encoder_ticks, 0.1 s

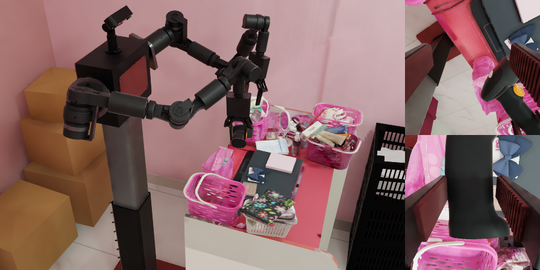R joints -7 85 60 -50 54 108 -45, 479 25 257, 0 11 -99, 98 17 2, 48. L joints 11 83 -87 -77 -51 141 -121, 472 252 311, -8 -14 -99, 86 -51 0, 74. Camera 869 -1471 1321, -29 77 -56, 94 35 0
1973,3015,2735,1477,2665,3275,1531,48,2169,2994,1060,1172,1468,3653,672,74

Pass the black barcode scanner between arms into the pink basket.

1977,2944,2712,1467,2701,3322,1277,4,2173,2935,1073,1154,1404,3671,713,75
